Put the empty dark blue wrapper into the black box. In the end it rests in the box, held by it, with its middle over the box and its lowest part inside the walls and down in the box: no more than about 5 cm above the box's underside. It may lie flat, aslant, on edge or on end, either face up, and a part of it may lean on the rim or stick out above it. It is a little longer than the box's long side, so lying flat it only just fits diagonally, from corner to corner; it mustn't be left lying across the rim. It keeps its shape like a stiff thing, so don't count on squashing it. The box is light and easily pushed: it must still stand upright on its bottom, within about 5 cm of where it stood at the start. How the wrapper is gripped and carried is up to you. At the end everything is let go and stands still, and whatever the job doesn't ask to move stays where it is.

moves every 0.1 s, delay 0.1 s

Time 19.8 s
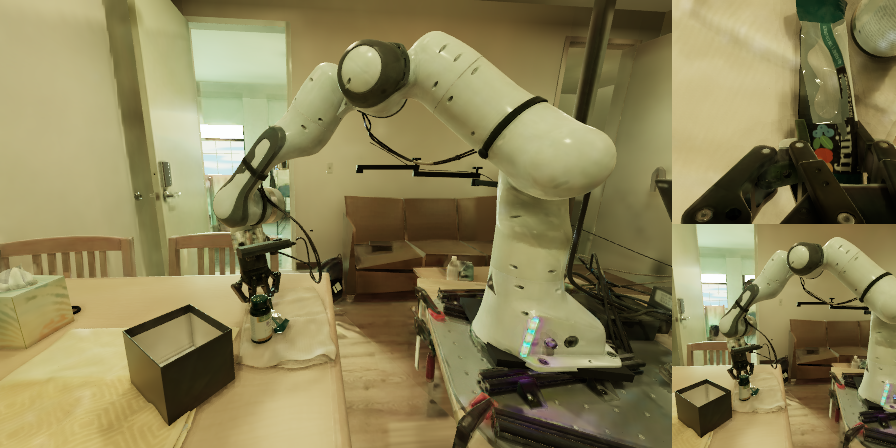C513 R453599412524593471424500435035e522460392

R508458505
R511445506
R511434504
R510428501
R505428495503499504490
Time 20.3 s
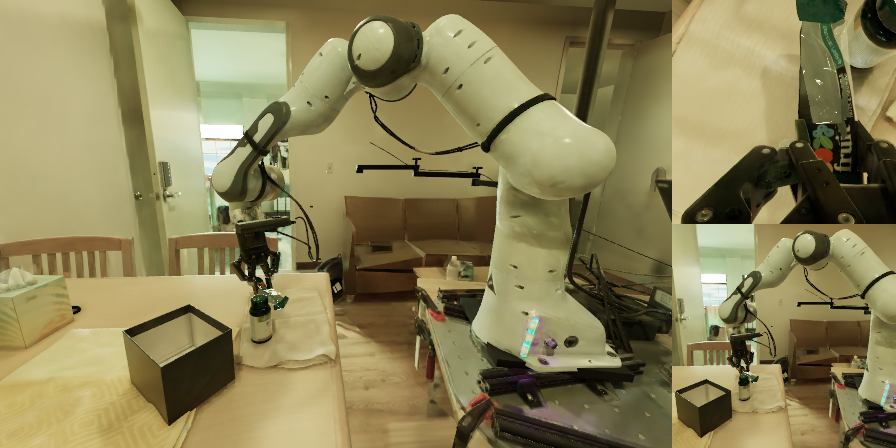C513 R453582414524593471424500435035e527452390

R500432489506497507490
R492439478508495510490
R485446468510494511490
R479460463511494512490
R476473462511495512490
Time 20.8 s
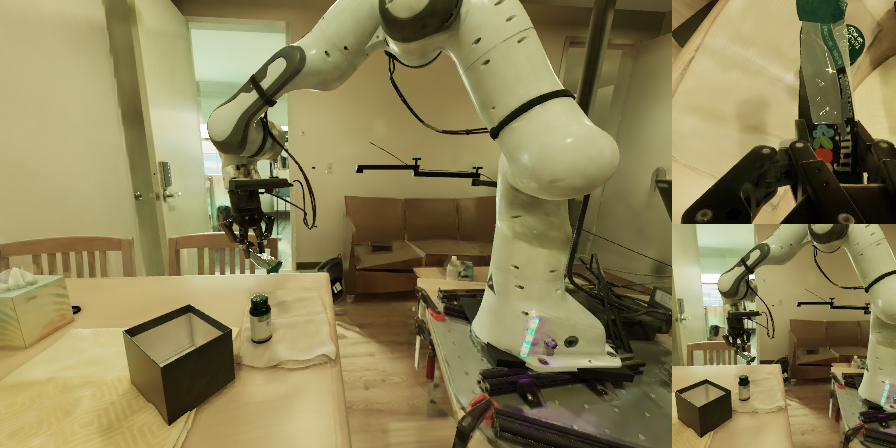C513 R449556409517596480427499431035e537437383

R477484466509495511490
R475492468509495511490
R473496469509495511490
R472497470508496511490
R471499468508496511490
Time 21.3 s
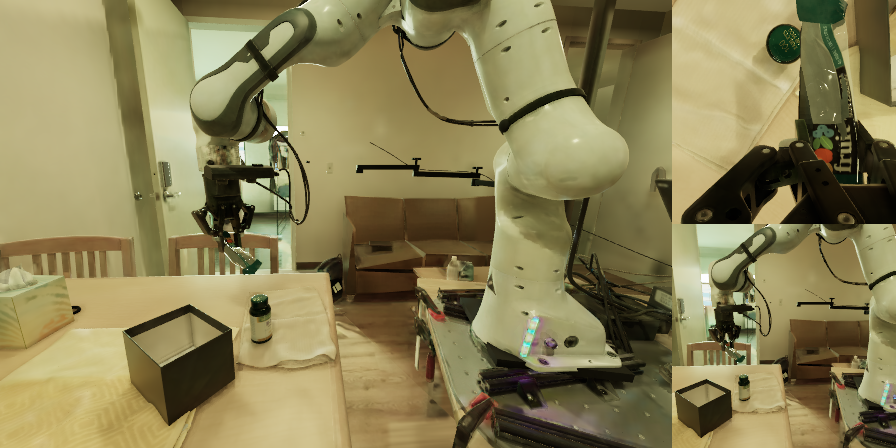C513 R440549395507599492432499426035e541432375

R469500467508496511490
R470501469508495511490
R469503467508495511490
R469505467508495511490
R469507469507496510490
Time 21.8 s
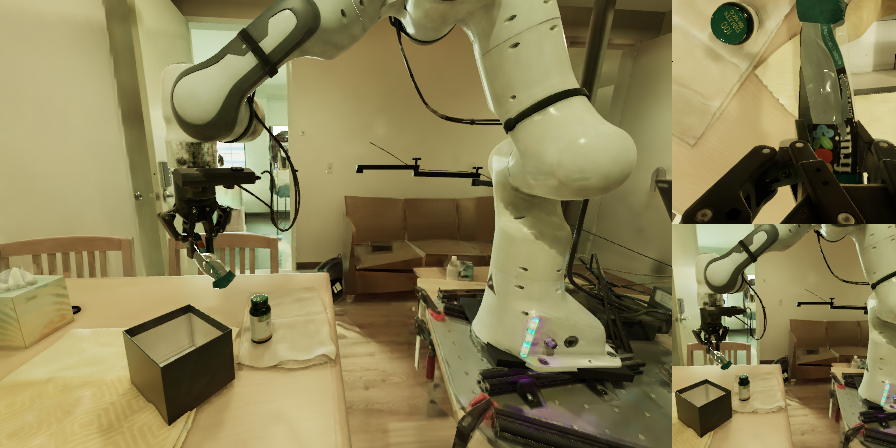C513 R429547382495600503437499422035e541432370

R476508478505497507490
R477510483504497506490
R477510488504497506490
R477510489504497506490
R477510489503498506490
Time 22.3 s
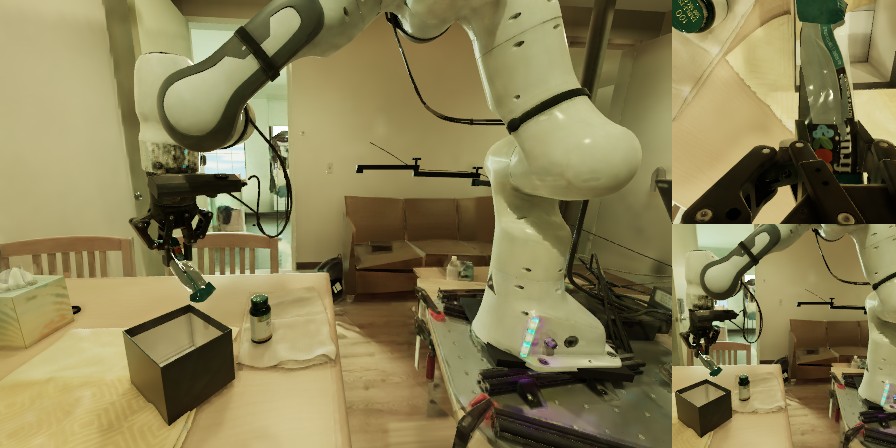C513 R423548373488599509440500420035e539433366

R478509490503498505490
R479508492502498505490
R480508493502498504490
R481508494502498504490
R481508494502498504490
